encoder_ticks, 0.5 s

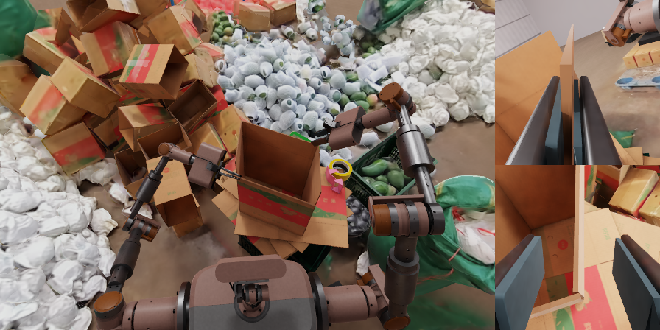R joints 66 99 -104 -67 55 -79 105, 496 -261 1178, 30 61 -73, 89 -45 -1, 36. L joints -146 -85 126 -80 59 -78 -95, 402 22 1112, -46 -89 1, -78 41 -47, 3. Camera -119 12 1940, 56 -3 -83, -6 -100 -1
2794,3172,865,1286,2675,1153,3238,36,390,1076,3482,1133,2719,1160,966,3

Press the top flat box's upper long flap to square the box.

2771,3188,958,1255,2640,1265,3261,22,390,1076,3482,1133,2719,1160,966,0
